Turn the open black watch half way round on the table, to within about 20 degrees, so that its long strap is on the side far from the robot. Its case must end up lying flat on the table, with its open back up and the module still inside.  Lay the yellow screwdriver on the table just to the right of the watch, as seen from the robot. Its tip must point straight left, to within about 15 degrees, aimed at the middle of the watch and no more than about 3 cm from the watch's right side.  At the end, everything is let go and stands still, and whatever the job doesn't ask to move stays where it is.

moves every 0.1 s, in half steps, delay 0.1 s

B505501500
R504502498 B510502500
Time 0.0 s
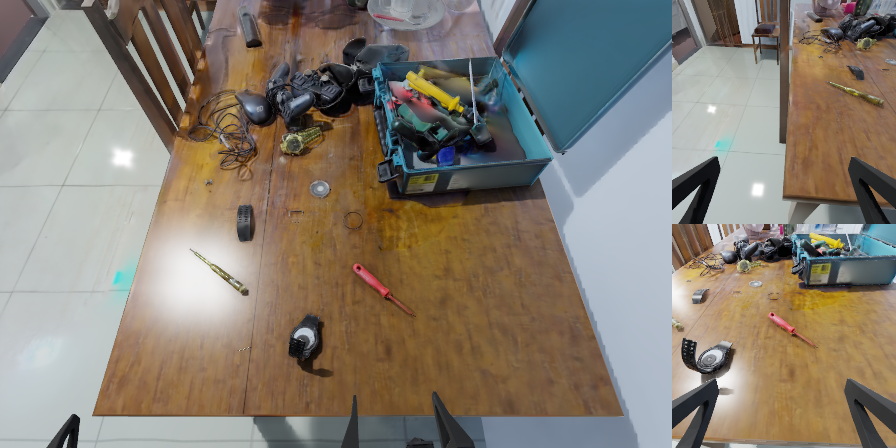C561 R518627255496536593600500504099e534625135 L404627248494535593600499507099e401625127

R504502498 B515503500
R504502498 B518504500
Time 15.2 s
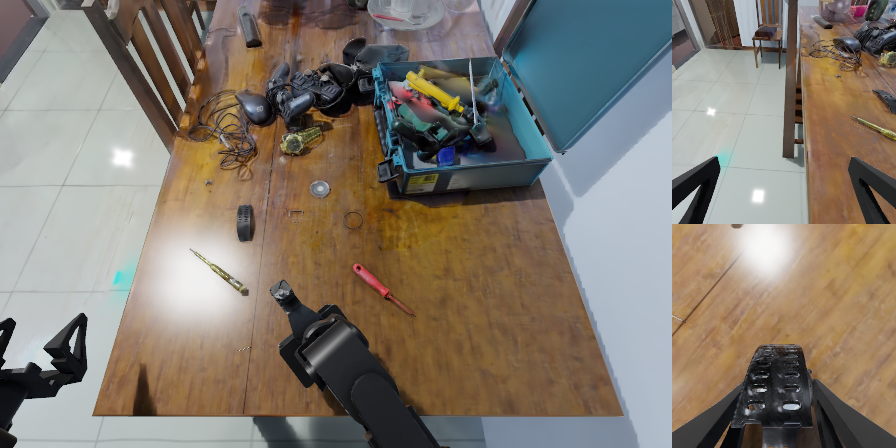C561 R487651278475591532578499562048e552608204 L396627280494535593600499507099e392625159

R478482497504534506490
R478482497504534504490
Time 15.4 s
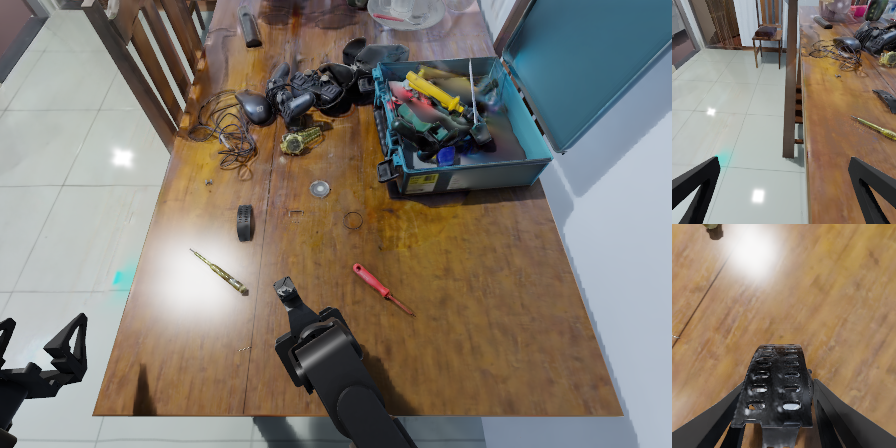C561 R487651278480591536586499550048e549611202 L396627280494535593600499507099e392625159

R478482499504536504490
R476482499506536506490
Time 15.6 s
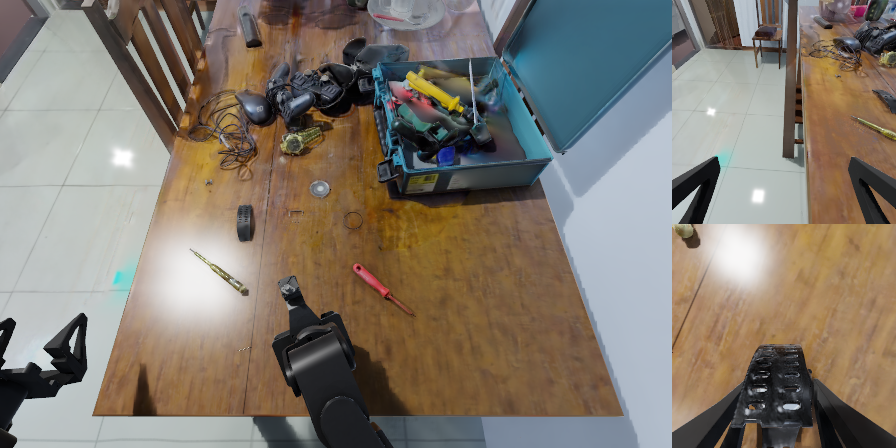C561 R487651278486591539593498537048e545614200 L396627280494535593600499507099e392625159

R478482499504534506490
R482484497504534506490e456516496
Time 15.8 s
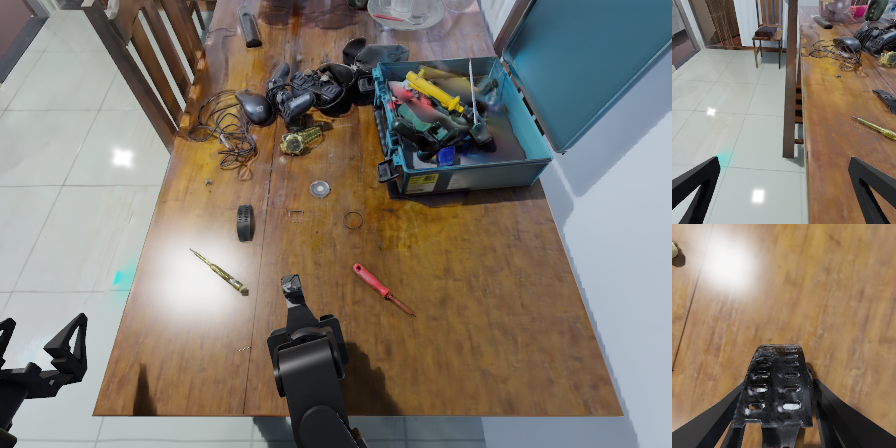C561 R487651278492591541597498524048e540617199 L396627280494535593600499507099e392625159

R484484503504536504490
R484486501504534502490
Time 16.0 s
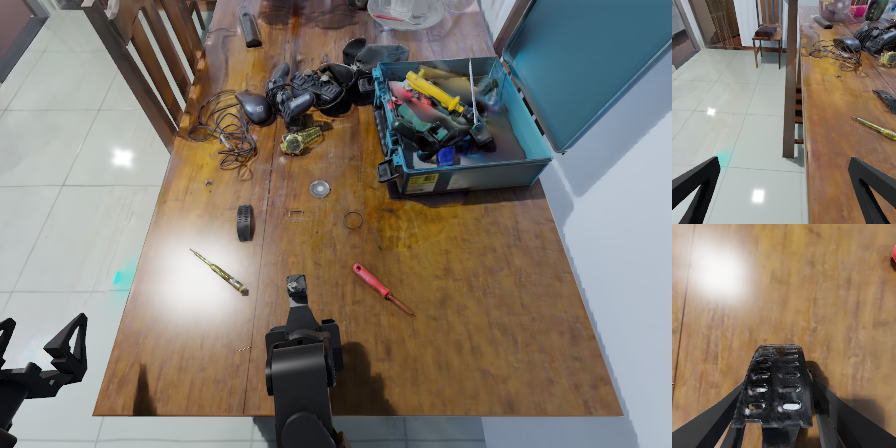C561 R487650279497591542600499509048e535619198 L396627280494535593600499507099e392625159

R478492499502534504490
R482502497500536504490
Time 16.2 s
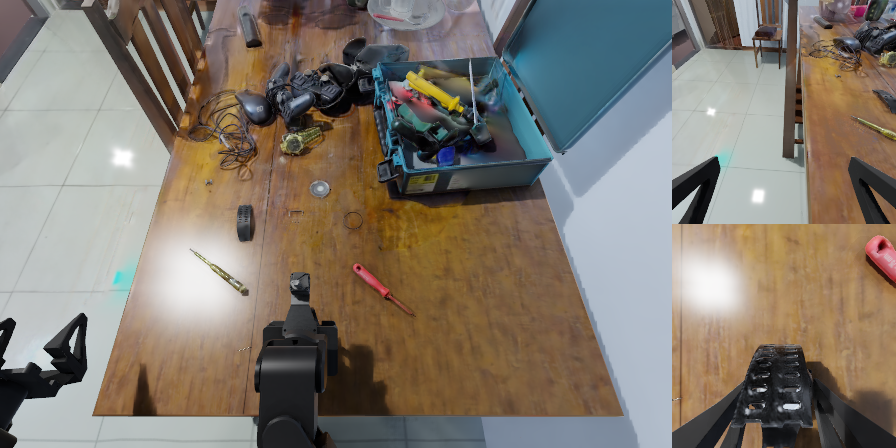C561 R487648279503590544600499496048e531620198 L396627280494535593600499507099e392625159

R490510500498538504490
R490514500498526504490
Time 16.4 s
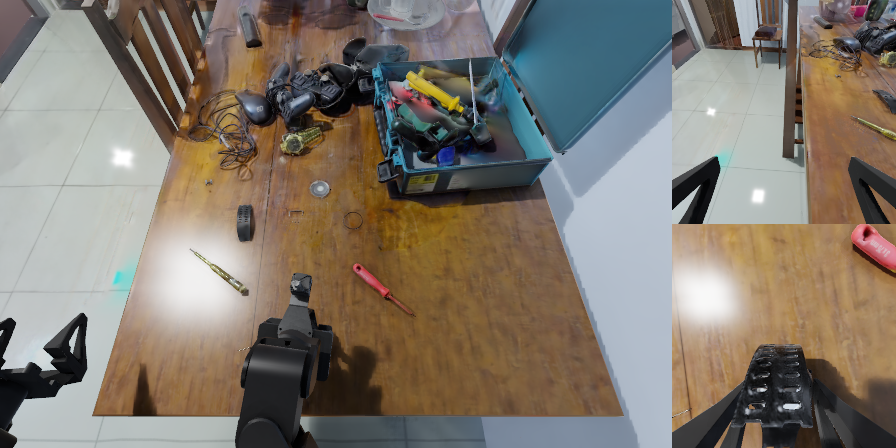C561 R486649279508590544598500482048e525621198 L396627280494535593600499507099e392625159

R490514500500514502490
R498510500500510500490
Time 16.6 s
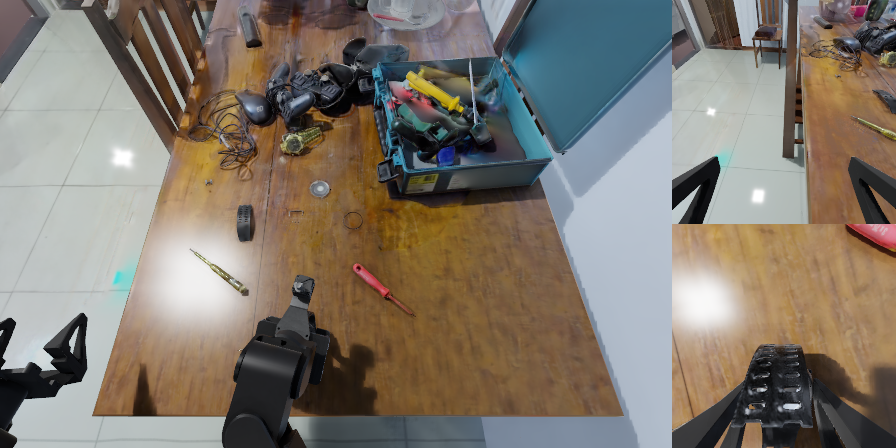C561 R485650278510590542597501474048e521622198 L396627280494535593600499507099e392625159

R498510500
R494512502
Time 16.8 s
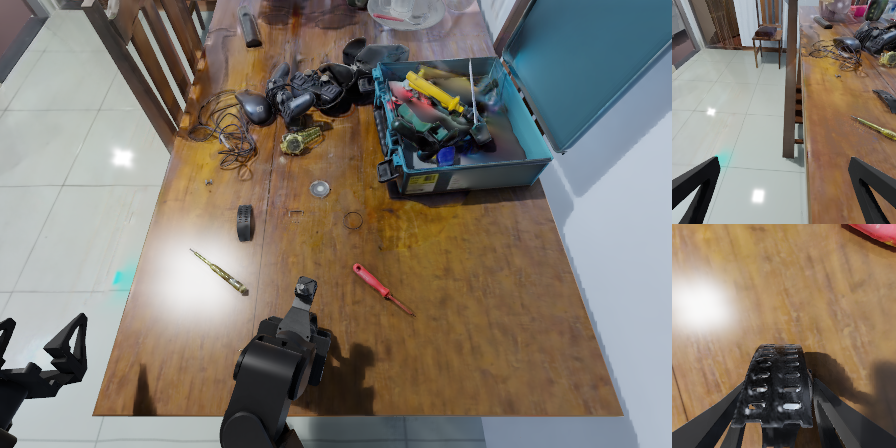C561 R486651278512590541596500471048e520622198 L396627280494535593600499507099e392625159

R494510502
R494506498
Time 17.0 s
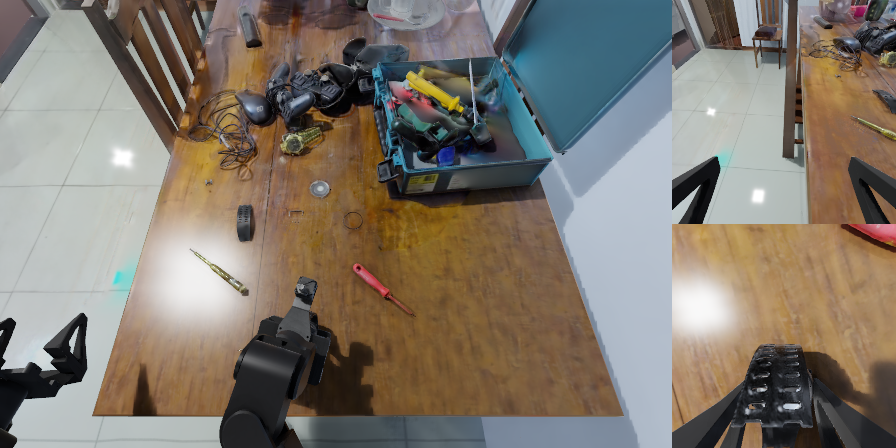C561 R486652279513590542596500471048e520622198 L396627280494535593600499507099e392625159

R492500500
R492498500
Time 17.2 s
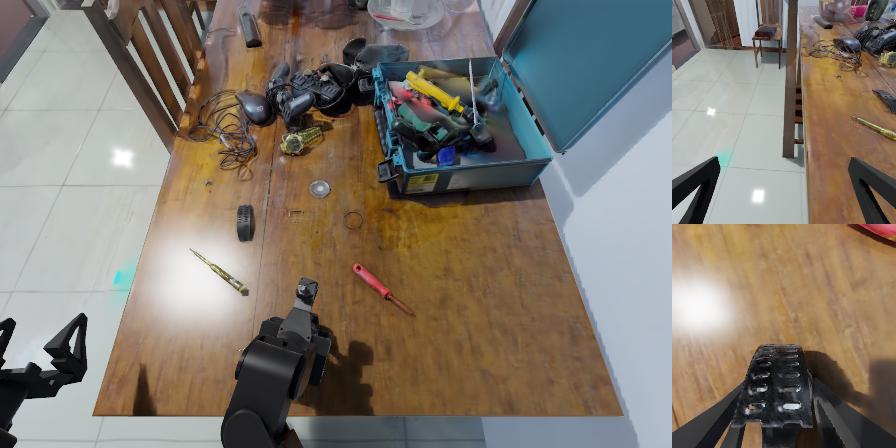C561 R486653279513590541596500471048e520622197 L396627280494535593600499507099e392625159

R492496500
R492496502
R494498502
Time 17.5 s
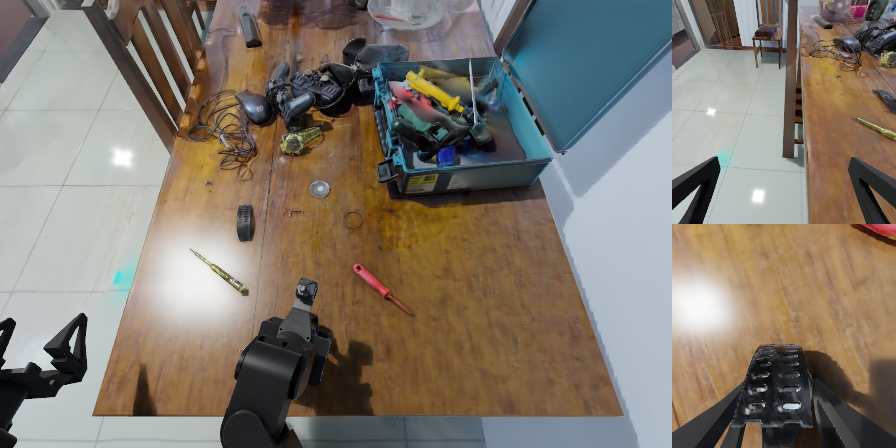C561 R486653279513590541596500471048e519622197 L396627280494535593600499507099e392625159

R496496502
hold
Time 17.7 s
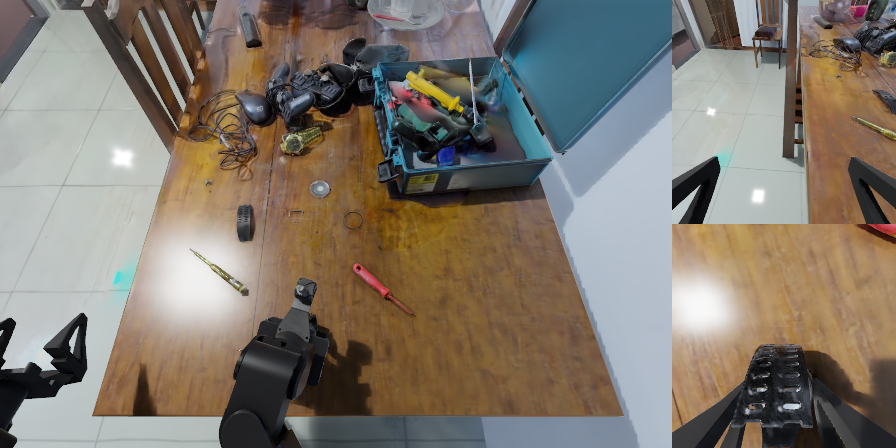C561 R485653279512590541596500471048e519622197 L396627280494535593600499507099e392625159

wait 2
R498496502
hold
R500498500500500500522
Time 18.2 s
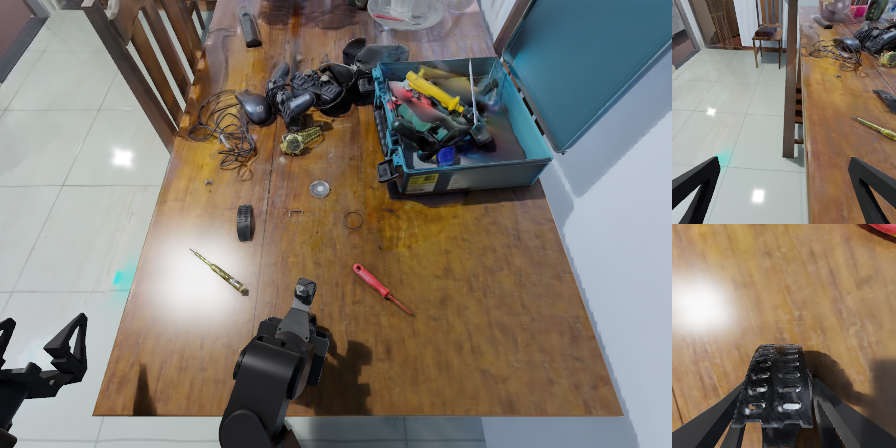C561 R485653279512590541596500471048e519623197 L396627280494535593600499507099e392625159

R500498500500500500522
R500498500500500500521
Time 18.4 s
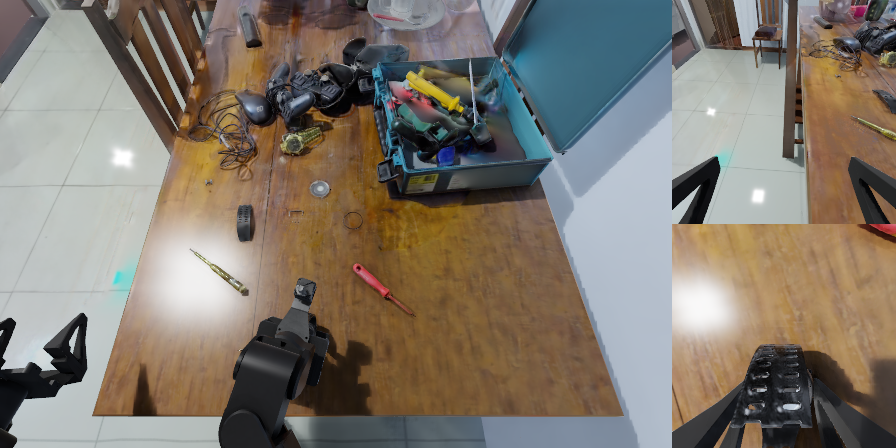C561 R485653279512590541596500471057e519623197 L396627280494535593600499507099e392625159

R500500500500498500505
hold
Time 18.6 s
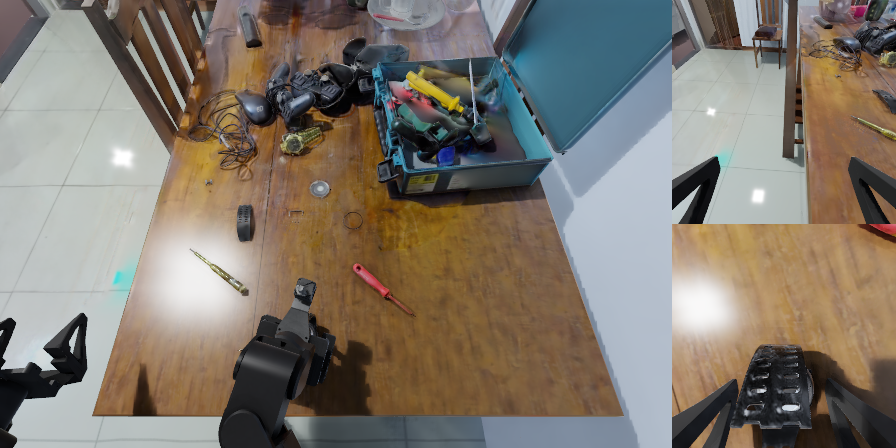C561 R485653279512590541596500471068e519623197 L396627280494535593600499507099e392625159

hold
hold
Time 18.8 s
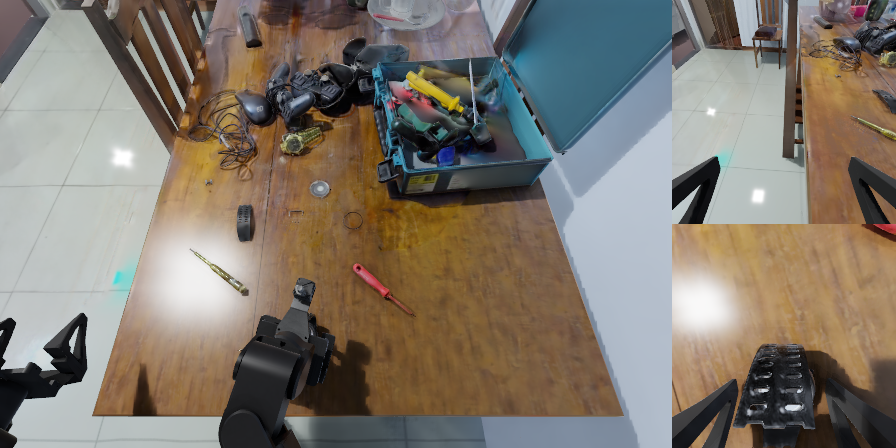C561 R485653278512590541596501471068e519623197 L396627280494535593600499507099e392625159

R498476492504498498500
R495452482506496498500
R485414481512486499500
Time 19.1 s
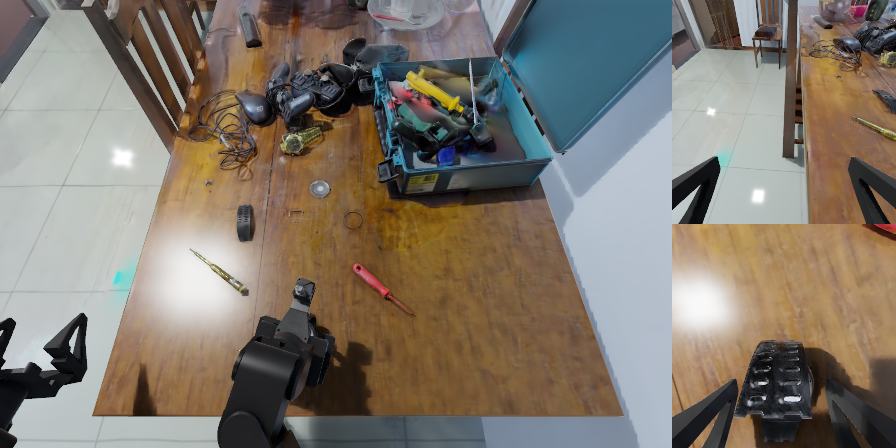C561 R485651278512590541596500471068e519622197 L396627280494535593600499507099e392625159

R477398481514478499500
R466404502512468499500
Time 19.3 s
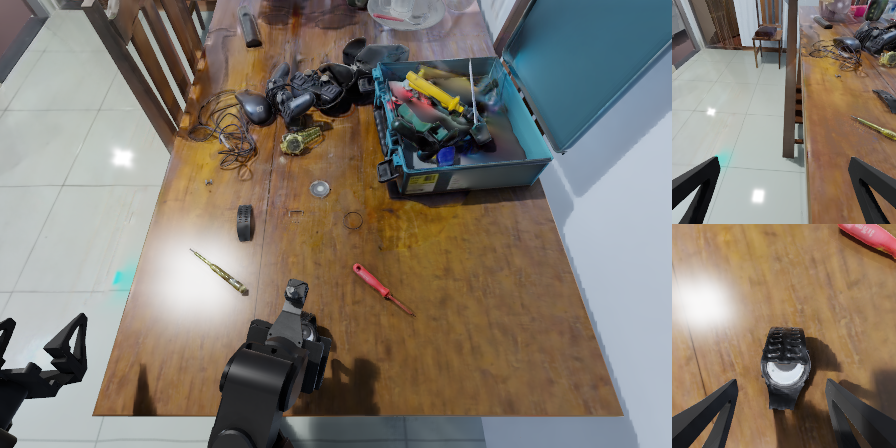C561 R483644275511589543597500476068e521622197 L396627280494535593600499507099e392625159

R455420524508462500500e475498513
R454440544504460500500e461498518
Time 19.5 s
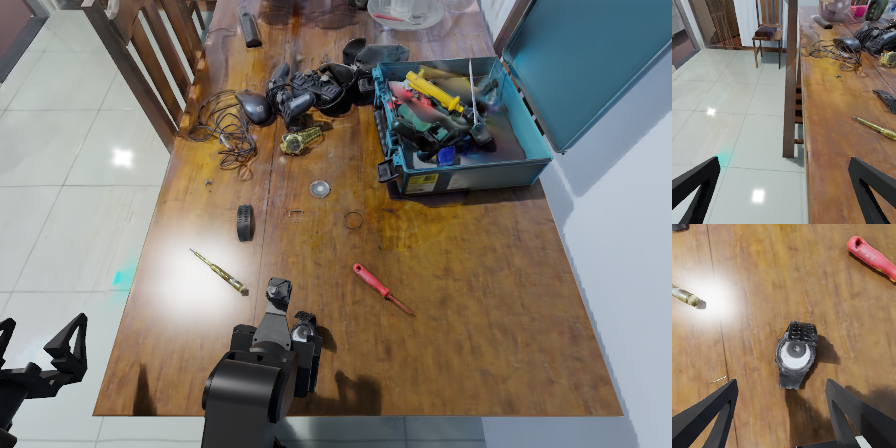C561 R479636275506588546599498490068e522622198 L396627280494535593600499507099e392625159

R452458542498468508500
R456476546494464504500
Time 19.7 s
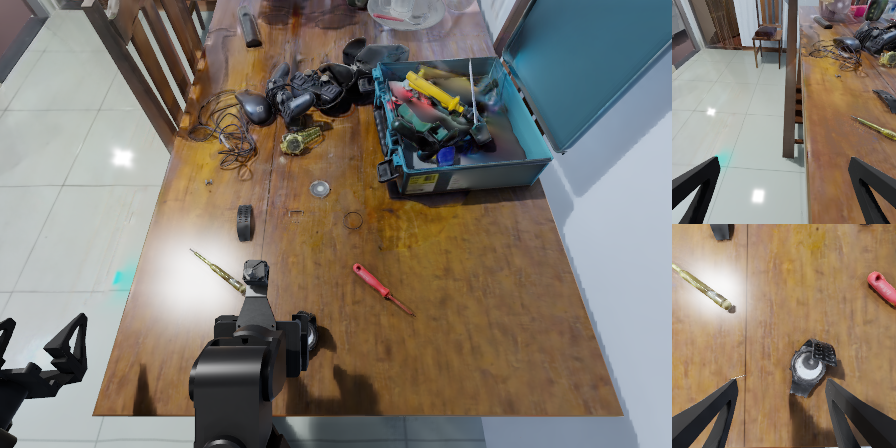C561 R474631278499588547600499505068e517622200 L396627280494535593600499507099e392625159

R466486550492468502500e524464579
R466502550490466496492e538454592
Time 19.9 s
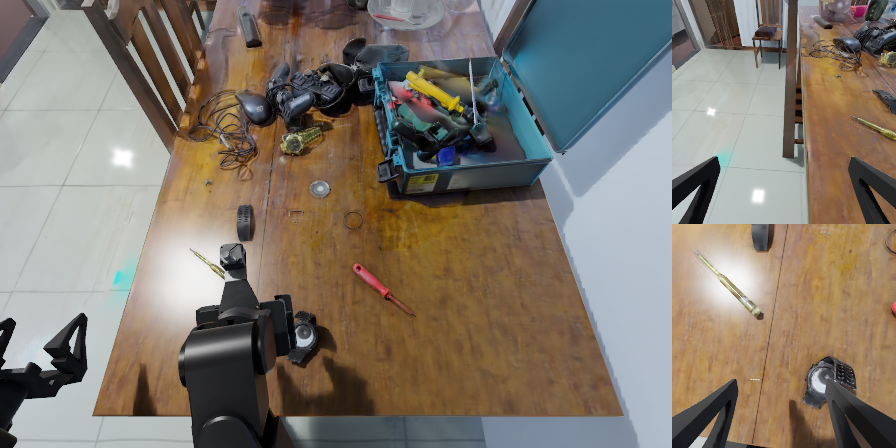C561 R468628282489589544598504518068e516620205 L396627280494535593600499507099e392625159

R477506553493460484492
R470518547486466491486
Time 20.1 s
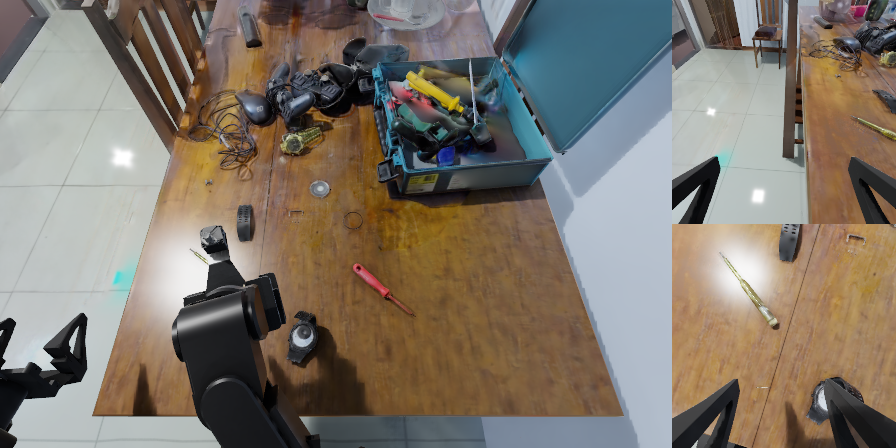C561 R464627287485590540595501532064e520616213 L396627280494535593600499507099e392625159

R466520544486466489492
R466522546486464489487
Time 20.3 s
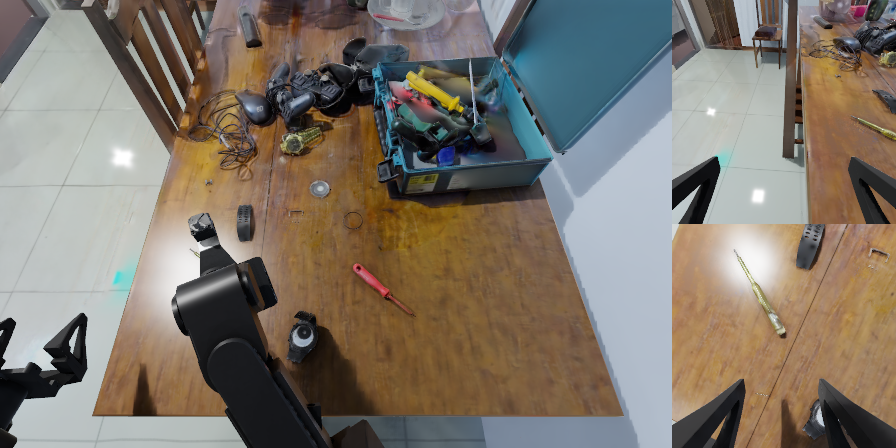C561 R461629291482592534590501544055e520612219 L396627280494535593600499507099e392625159

R464524544486464489492e498438580
R466534542485466485486e494432582
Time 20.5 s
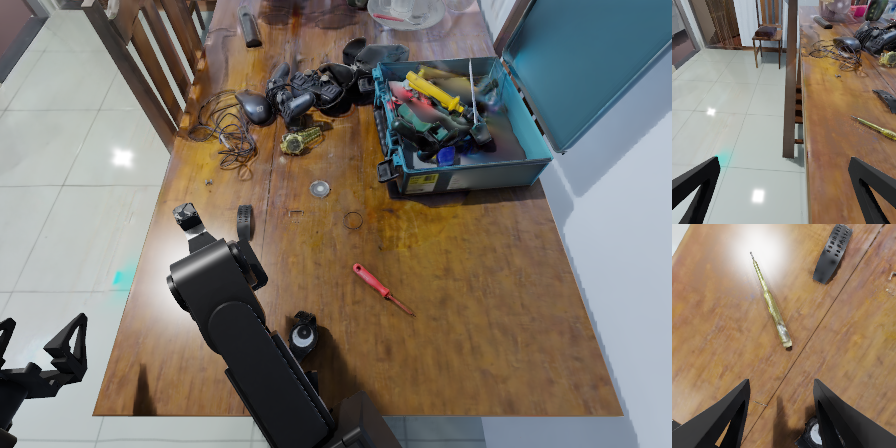C561 R456630295479594528583502556047e519607226 L396627280494535593600499506099e392625159

R476538545487464479491
R486548541485472483495
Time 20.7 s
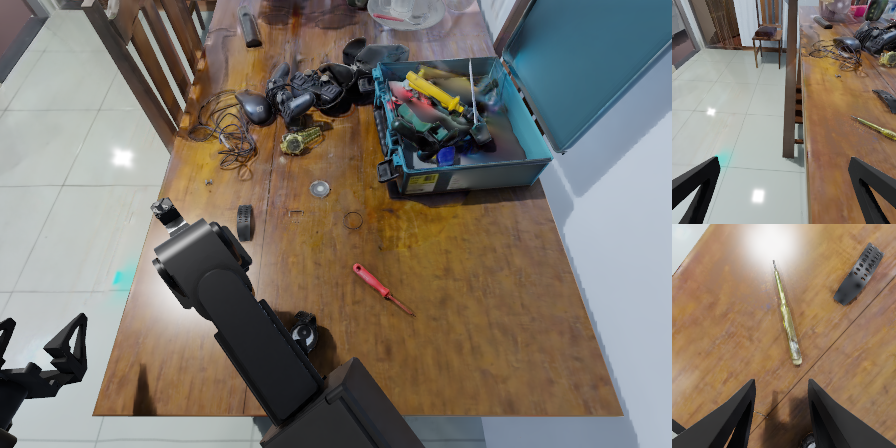C561 R451632298480595522574500568038e518601234 L396627280494535593600499507099e392625159

R482550531487478485500
R481546519489482487500
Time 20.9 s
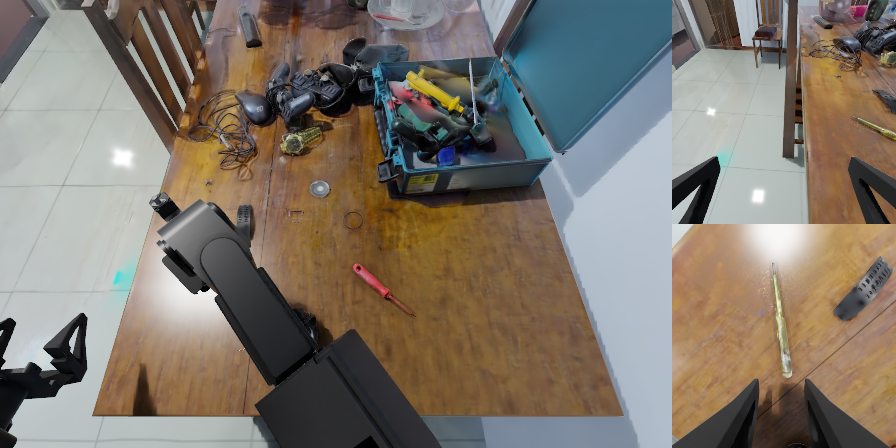C561 R450635303482597517566499575035e516596239 L396627280494535593600499507099e392625159

R491532512490490490500e480456535
R502528508494496494500e493464528
